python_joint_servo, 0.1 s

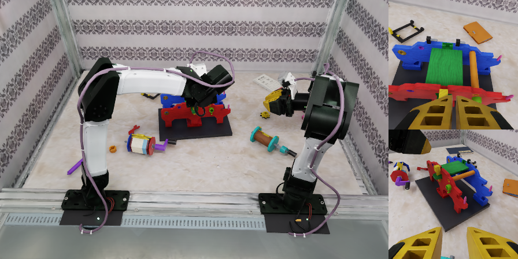R joints -21 78 50 -52 -73 -80, 276 -241 188, 40 87 -30, 91 -42 1, 21. L joints -63 103 83 -40 -49 -58, 309 -10 190, 83 6 -55, 14 -99 10, 0. Camera -534 -14 820, 73 2 -69, 2 -100 0
right.servo_j([-0.373, 1.364, 0.881, -0.904, -1.279, -1.394])
right.gripper.move(0.021)
left.servo_j([-1.095, 1.791, 1.454, -0.695, -0.859, -1.019])
left.gripper.move(0.000)

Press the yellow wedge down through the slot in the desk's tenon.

right.gripper.move(0.020)
left.servo_j([-1.026, 1.828, 1.525, -0.826, -0.700, -1.013])
